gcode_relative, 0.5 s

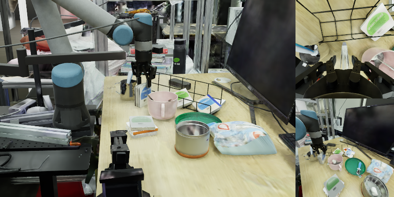R 326 114 105, 0 0 -100, 56 -83 0, 48. Camera 27 -1256 586, 21 91 -37, 97 -23 0

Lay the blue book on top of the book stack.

G91 G1 X0.3 Y-0.6 Z-2.5 A0.0 B-0.2 C0.1 S8.3
